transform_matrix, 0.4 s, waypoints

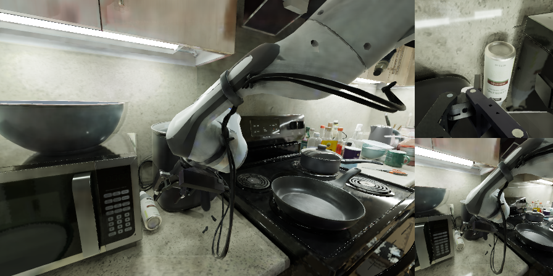R 653 357 111, 32 43 -84, -11 90 42, 66. Camera 163 451 423, 88 -42 -22, -42 -91 3
matrix: -0.941 -0.107 0.323 0.653 0.044 0.903 0.427 0.357 -0.337 0.415 -0.845 0.111; gripper: 0.066

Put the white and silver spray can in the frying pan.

matrix: -0.939 -0.108 0.326 0.674 0.046 0.901 0.431 0.366 -0.340 0.420 -0.841 0.079; gripper: 0.065
